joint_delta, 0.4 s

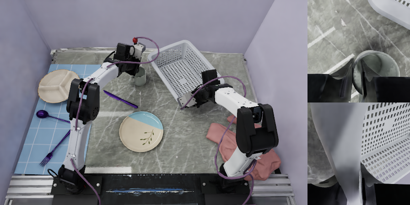R joints 10 98 61 -24 -9 -106, 412 -237 81, 45 24 -86, 75 41 51, 18. L joints -19 137 112 -17 12 10, 573 80 70, 62 -43 -66, -56 -83 0, 12. Camera -171 7 961, 52 -2 -86, -1 -100 2

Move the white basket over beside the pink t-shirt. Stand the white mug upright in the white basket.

R499507503495501505482 L512473518458512509488
